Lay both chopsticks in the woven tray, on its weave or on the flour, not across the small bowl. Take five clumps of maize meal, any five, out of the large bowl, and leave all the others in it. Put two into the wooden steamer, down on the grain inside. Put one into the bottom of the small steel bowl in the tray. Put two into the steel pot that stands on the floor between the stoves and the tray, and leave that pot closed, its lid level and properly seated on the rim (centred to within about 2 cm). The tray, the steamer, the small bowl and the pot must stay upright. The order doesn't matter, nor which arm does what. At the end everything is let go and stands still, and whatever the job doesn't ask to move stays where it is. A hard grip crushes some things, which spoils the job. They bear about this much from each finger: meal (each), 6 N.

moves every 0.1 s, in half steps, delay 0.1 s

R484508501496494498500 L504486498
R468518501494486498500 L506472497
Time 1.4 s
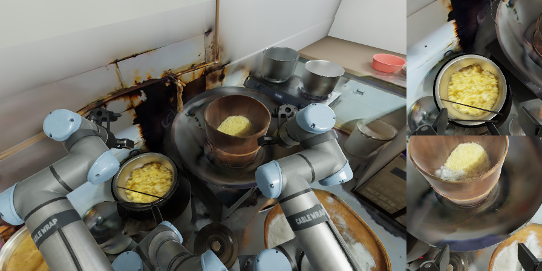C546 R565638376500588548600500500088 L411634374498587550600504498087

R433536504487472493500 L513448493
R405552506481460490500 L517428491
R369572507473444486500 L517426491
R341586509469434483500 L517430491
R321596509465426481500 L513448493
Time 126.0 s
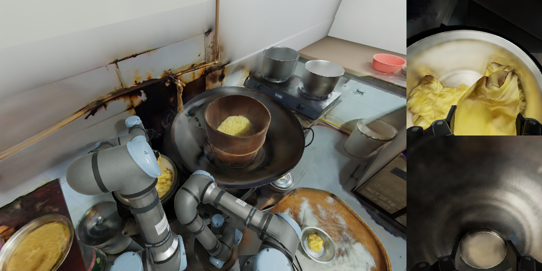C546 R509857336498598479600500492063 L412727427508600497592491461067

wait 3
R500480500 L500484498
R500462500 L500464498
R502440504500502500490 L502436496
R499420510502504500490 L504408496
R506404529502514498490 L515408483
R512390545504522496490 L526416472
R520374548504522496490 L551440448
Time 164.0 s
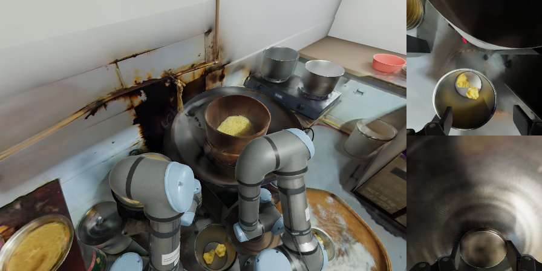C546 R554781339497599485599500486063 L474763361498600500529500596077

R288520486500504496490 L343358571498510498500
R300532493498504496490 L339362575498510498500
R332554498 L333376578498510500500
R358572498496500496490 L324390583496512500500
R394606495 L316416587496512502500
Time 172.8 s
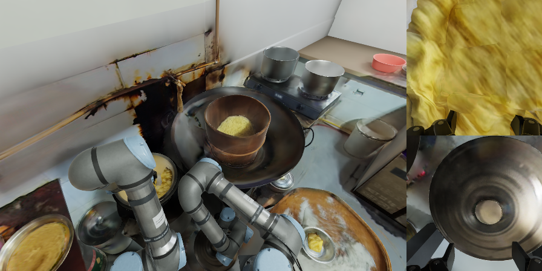C546 R509827336481596482598518490076 L406763397495600492551509586066

hold
L500500500
L500502500500500500495
L500502500500500500495
L500502500500500500495
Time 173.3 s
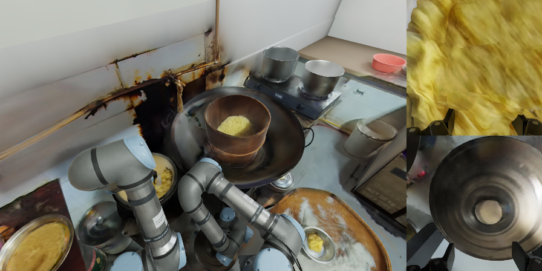C546 R509827336481596482598518490076 L406763397496600492551509586071

hold
hold
hold
L500500500500500500505
L500500500500500500505
hold
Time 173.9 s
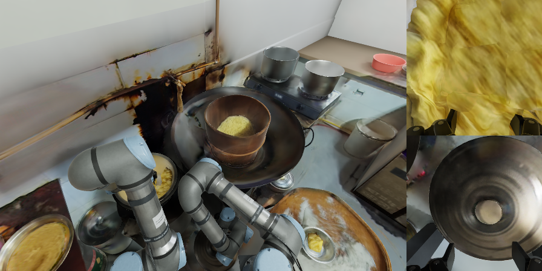C546 R509827336481596482598518490076 L406763397496600492551509586066

hold
L500500500500500500495
L500500500500500500494
L500500500500500500494
hold
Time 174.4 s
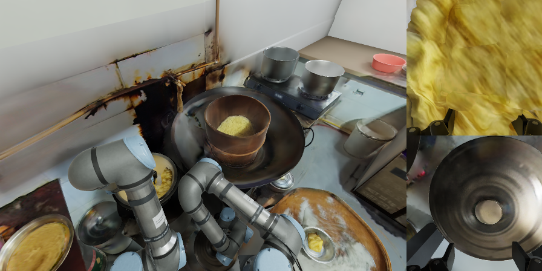C546 R509827336481596482598518490076 L406763397496600493551509586066

hold
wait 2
L500498498500500500505
L500498498500500500505
hold
hold
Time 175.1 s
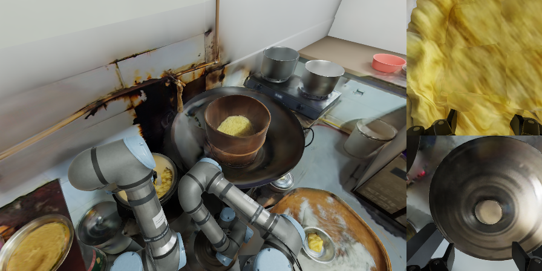C546 R509827336481596482598518490076 L406763397496600492551509586070

L498498500500500500495
L498498500500500500494
L500498500500500500494
L500500500
hold
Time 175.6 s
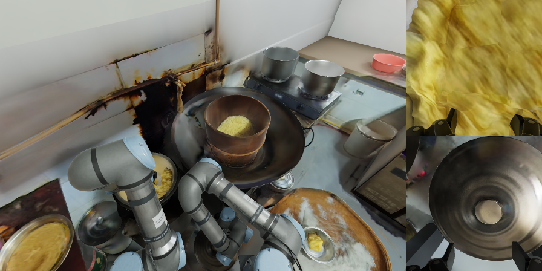C546 R509827336481596482598518490076 L406763397496600493551509586065

hold
hold
L500500500500500500505
L500500500500500500505
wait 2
L500500500500500500495
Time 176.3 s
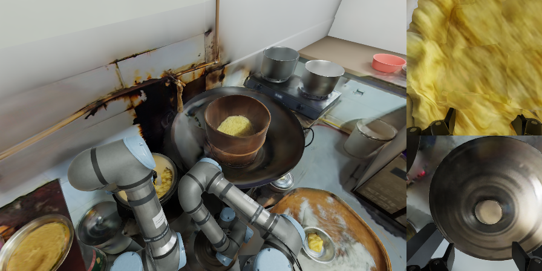C546 R509827336481596482598518490076 L406763397496600492551509586070

L500500500500500500495
L500500500500500500495
hold
hold
hold
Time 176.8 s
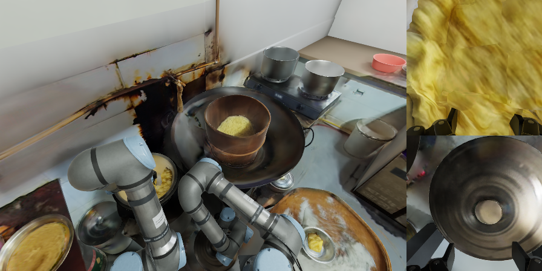C546 R509827336481596482598518490076 L406763397496600492551509586065

L500500500500500500505
L500500500500500500505
hold
hold
L500500500500500500495
L500500500500500500494
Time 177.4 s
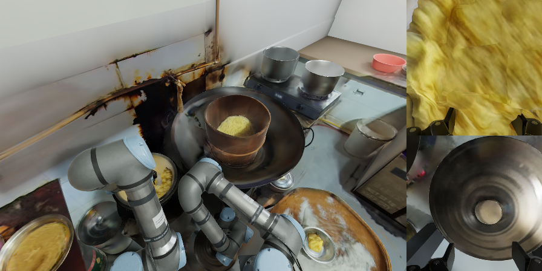C546 R509827336481596482598518490076 L406763397496600492551509586070

L500500500500500500494
hold
hold
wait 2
L500500500500500500505
L500500498500500500505
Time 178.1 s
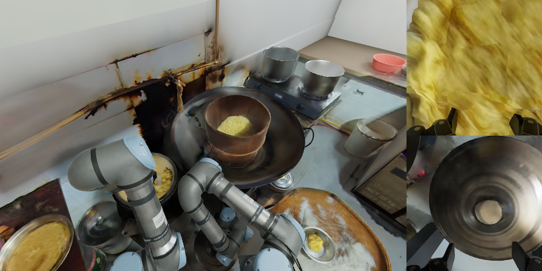C546 R509827336481596482598518490076 L406763397496600492551509586064

hold
hold
L500500500500500500495
L500500500500500500494
L498500500500500500494
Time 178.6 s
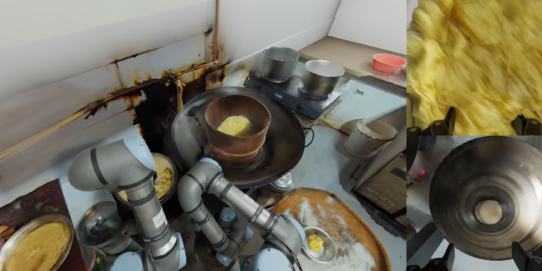C546 R509827336481596482598518490076 L406763396496600492551509586069

hold
hold
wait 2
L500500500500500500505
L500498500500500500505
L500500500
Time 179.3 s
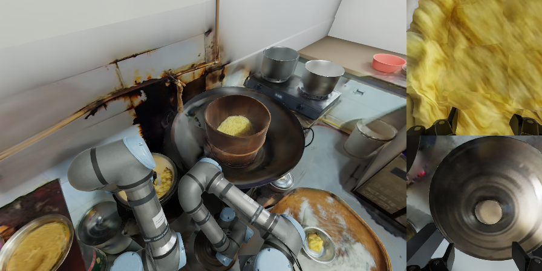C546 R509827336481596482598518490076 L406763396496600492551509586064

hold
L502500500500500500495
L502500500500500500495
L502500500500500500495
hold
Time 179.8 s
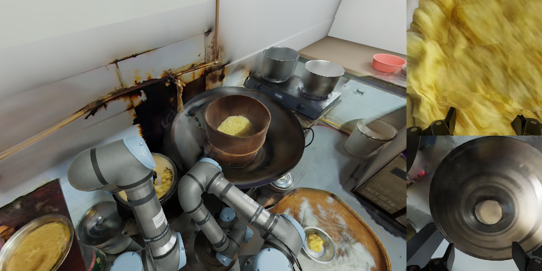C546 R509827336481596482598518490076 L406763396496600492551509586064

hold
hold
L500500500500500500505
L500500500500500500505
hold
hold
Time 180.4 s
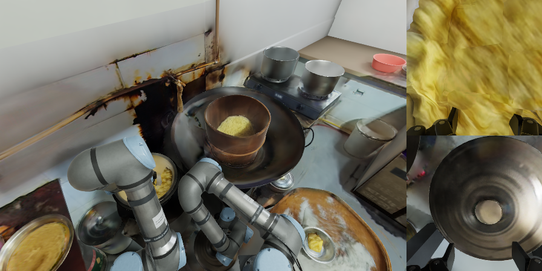C546 R509827336481596482598518490076 L406763396496600492551509586068

L502500500500500500495
L502500500500500500494
L502500500500500500494
hold
hold
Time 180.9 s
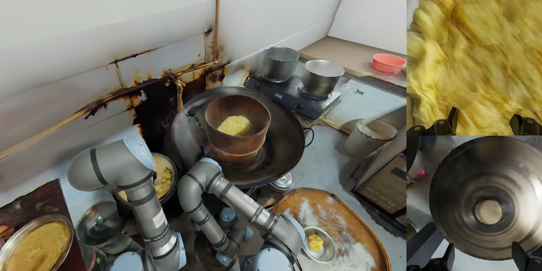C546 R509827336481596482598518490076 L406763396496600492551509586063

hold
hold
L500500500500500500505
L500500500500500500505
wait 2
L498500500500500500495
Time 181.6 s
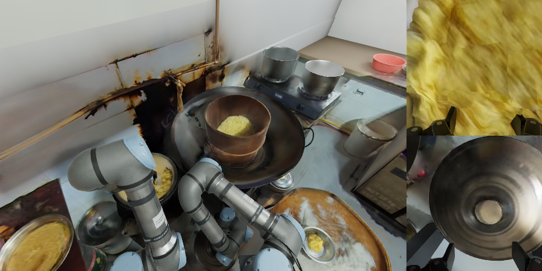C546 R509827336481596482598518490076 L406763396496600492551509586068

L498500500500500500495
L498500500500500500495
hold
hold
hold
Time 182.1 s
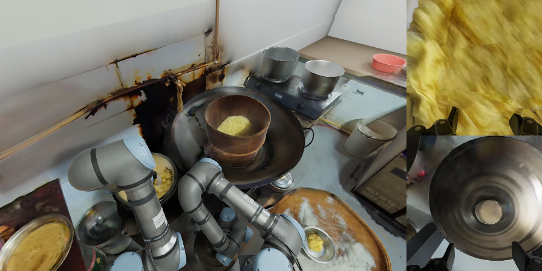C546 R509827336481596482598518490076 L406763396496600492551509586063

L500500500500500500505
L500500500500500500505
hold
hold
L500500500500500500495
L500500500500500500494
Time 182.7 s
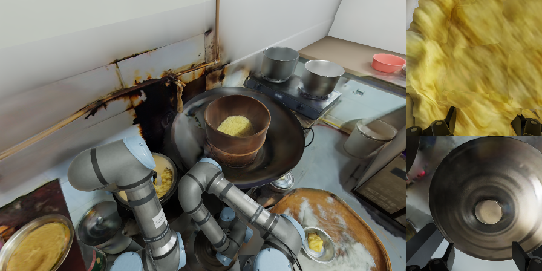C546 R509827336481596482598518490076 L406763396496600492551509586068

L500500500500500500494
hold
hold
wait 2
L500500500500500500505
L500498500500500500505
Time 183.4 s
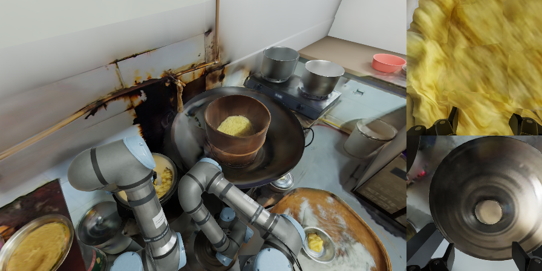C546 R509827336481596482598518490076 L406763396496600492551509586063

hold
L500500500
L500500500500500500495
L500500500500500500494
L500500500500500500494
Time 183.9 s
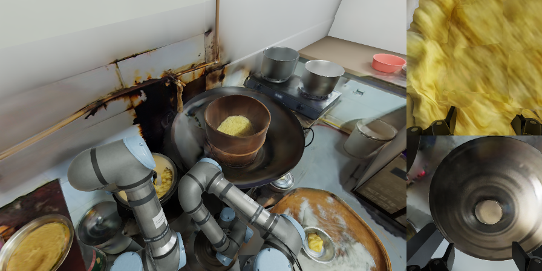C546 R509827336481596482598518490076 L406763396496600492551509586066

hold
hold
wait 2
L500500498500500500505
L498498498500500500505
hold
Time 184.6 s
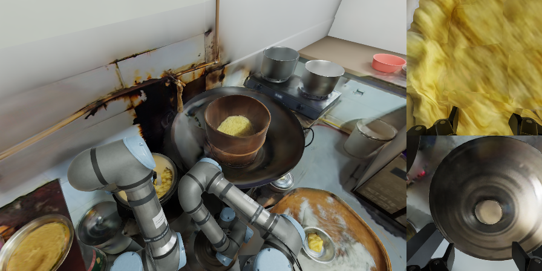C546 R509827336481596482598518490076 L406763396496600492551509586063

hold
L500500500500500500495
L500500500500500500495
L500500500500500500495
hold
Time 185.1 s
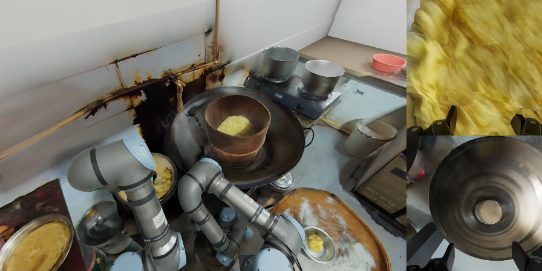C546 R509827336481596482598518490076 L406762396496600492551509586063

hold
hold
L500500500500500500505
L500500500500500500505
hold
hold
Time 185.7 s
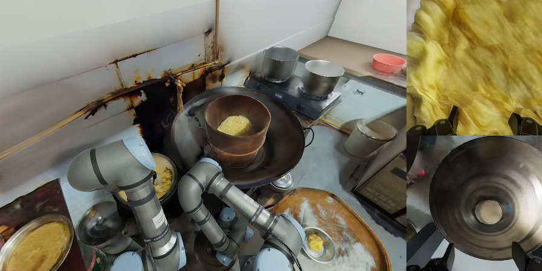C546 R509827336481596482598518490076 L406762396496600492551509586067

L500500500500500500495
L500500500500500500494
L500500500500500500494
hold
hold
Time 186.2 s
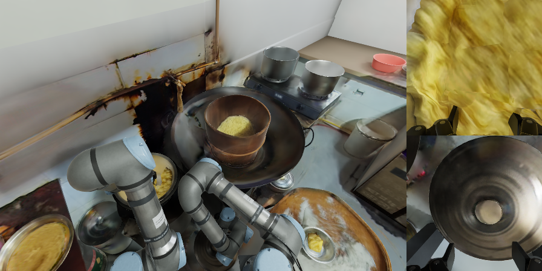C546 R509827336481596482598518490076 L406762396496600492551509586062

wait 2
L500496500
L500492500
L500488500
L500484500
L500486500
L500490500
L500494500
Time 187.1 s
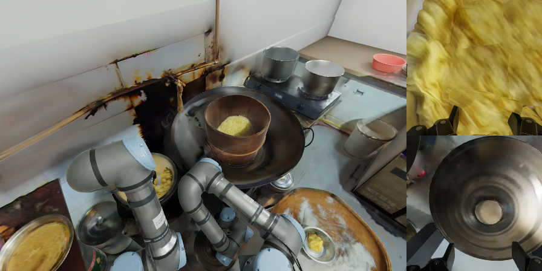C546 R509827336481596482598518490076 L406760396496600492551509586062

hold
hold
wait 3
L500488500
L500476500
L500452500
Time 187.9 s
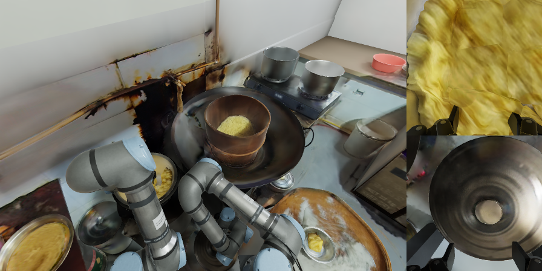C546 R509827336481596482598518490076 L406759396496600492551509586062

L500434502
L500398502
L500370502
L500354502
L500346502
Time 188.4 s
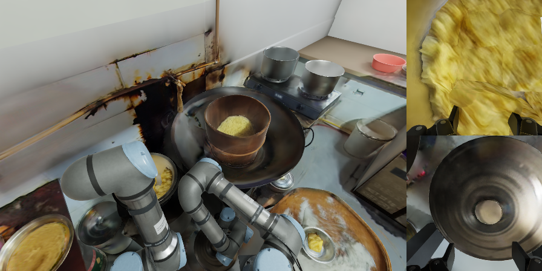C546 R509827336481596482598518490076 L406746396496600492551509586062

L500364502
L500386500
L500422500
L500452500
L500474500
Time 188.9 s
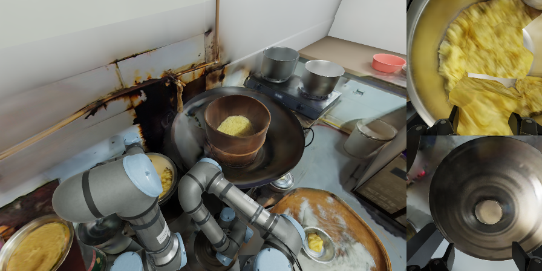C546 R509827336481596482598518490076 L406728396496600492551509586062

L500486502
L500494502
hold
hold
L500504500
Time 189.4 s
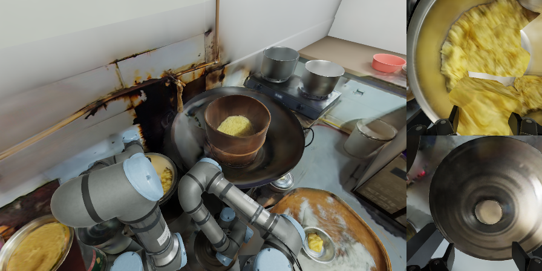C546 R509827336481596482598518490076 L406727396496600493551509586062

L500504500
L500504500
L500504500
L500504498
hold
hold
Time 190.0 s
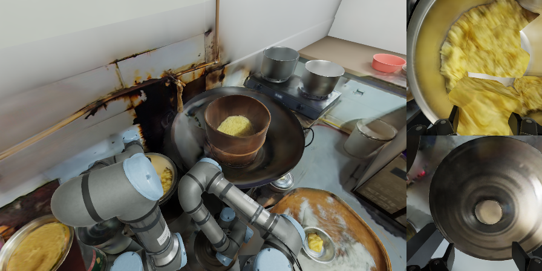C546 R509827336481596482598518490076 L406727396496600493551509586062

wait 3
L500480500
L500462500
L504426502
L505396506
L525380516
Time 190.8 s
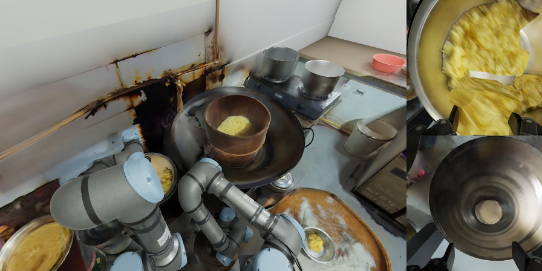C546 R509827336481596482598518490076 L406720396496600492551509586062

L544374524
L579372541
L608372553502500498500
L635370566
L652368573
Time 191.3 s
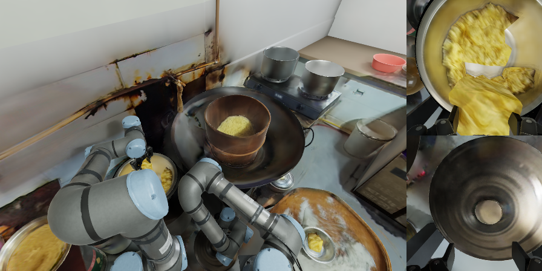C546 R509827336481596482598518490076 L416704401496600492551509586062

L662366576504500496500
L668366578
L670366581
L672364581
L674364581502500496500
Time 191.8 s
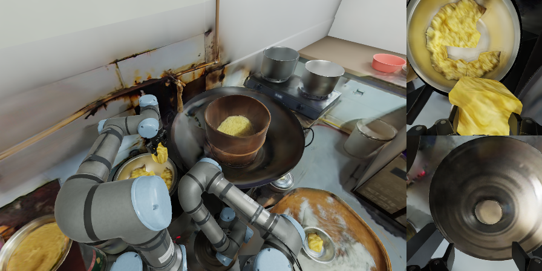C546 R509827336481596482598518490076 L440684413497600494551507586062

L674366581
L678372581504498494500
L680378583504498494500
L686390584507498493500
L691400586507496493500
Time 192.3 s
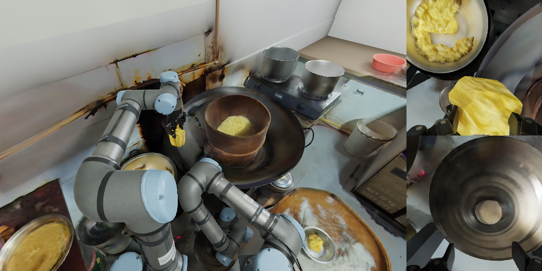C546 R509827336481596482598518490076 L466665426500600496550504586062

L697414589509496491500
L703426589511494489500
L707442590513492487500
L709456590513492487500
L709482588513492485500
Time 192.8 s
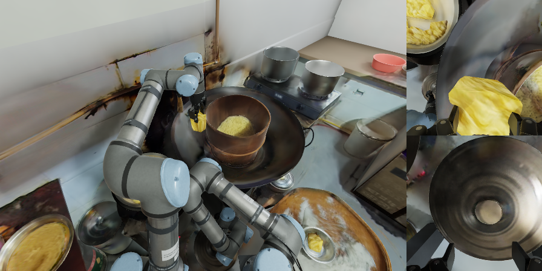C546 R509827336481596482598518490076 L495653440505600501548497588062

L708504586513492485500
L700542579511492487500
L691574572511492487500
L673612561509494489500
L660642552509494489500
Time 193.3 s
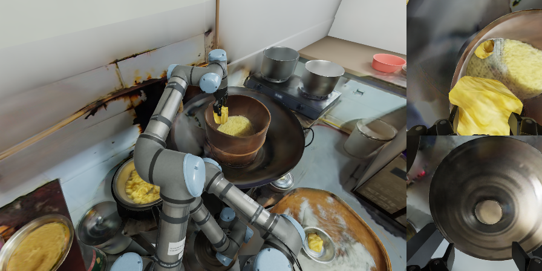C546 R509827336481596482598518490076 L527660453512599508543487589062

L643666544507496491500
L631682537507496491500
L612692534505498492500
L596696530502498494500
L576696527
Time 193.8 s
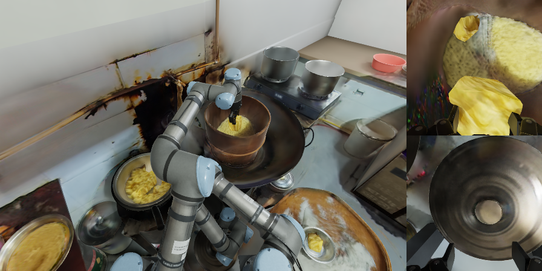C546 R509827336481596482598518490076 L545683459516598512541483590062

L562696523
L546680520
L537662517
L527630512
L521602510
